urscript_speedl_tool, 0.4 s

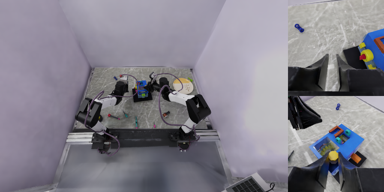R 26 766 573, -80 25 54, 58 10 81, 20. L -147 806 610, 13 34 93, 99 1 -15, 19. Camera 937, 1 85 53, 100 -2 0

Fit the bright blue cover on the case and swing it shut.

speedl(in_tool([-0.015, -0.005, 0.000, -0.01, 0.07, -0.07]), a=5) # right
rq_move(255) # right
speedl(in_tool([0.000, 0.000, 0.000, 0.00, 0.00, 0.00]), a=5) # left
rq_move(197) # left
